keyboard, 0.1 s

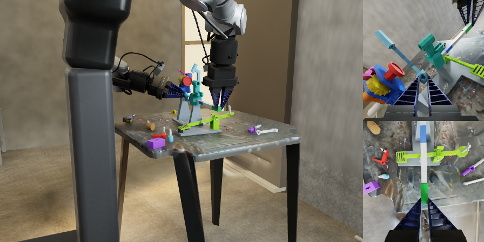R 129 204 1127, -8 96 25, 93 -2 36, 16. L 7 190 1366, 97 23 -12, -22 49 -84, 20. Camera 325, 0 22 98, 100 0 0

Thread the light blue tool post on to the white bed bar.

R> x16 L> a1 w2 x20
